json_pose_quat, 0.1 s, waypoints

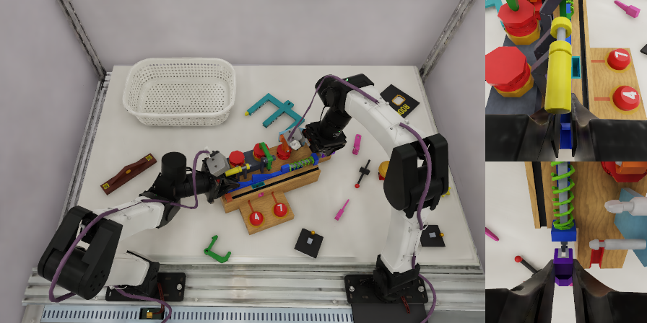R 349 -168 112, -9 24 -97, 93 36 1, 20. L 253 78 101, 35 -90 -25, -93 -37 1, 9. Camera -182 46 958, 50 1 -86, 1 -100 -1
{"right": {"position": [0.349, -0.168, 0.112], "rotation": [0.104, -0.562, -0.817, -0.075], "gripper": 0.020}, "left": {"position": [0.253, 0.078, 0.101], "rotation": [0.349, 0.654, -0.442, 0.505], "gripper": 0.009}}

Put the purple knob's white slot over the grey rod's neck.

{"right": {"position": [0.350, -0.170, 0.109], "rotation": [0.102, -0.560, -0.819, -0.075], "gripper": 0.004}, "left": {"rotation": [0.351, 0.655, -0.443, 0.502], "gripper": 0.004}}
